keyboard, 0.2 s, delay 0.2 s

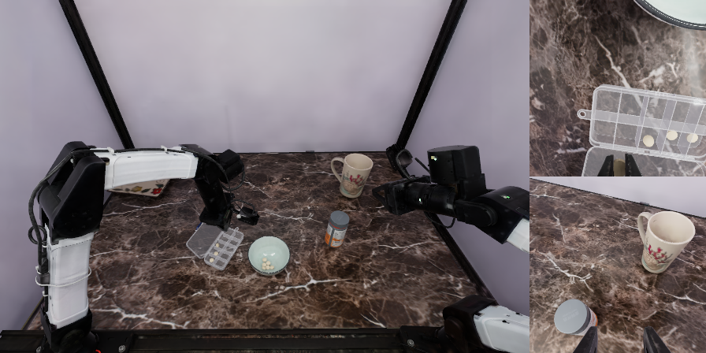R 288 437 455, -31 57 76, 93 1 37, 37. L -121 588 467, 13 99 0, -26 4 -96, 10. Camera 655, -1 65 76, 100 1 0

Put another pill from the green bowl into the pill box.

R> x1 L> f1 x3
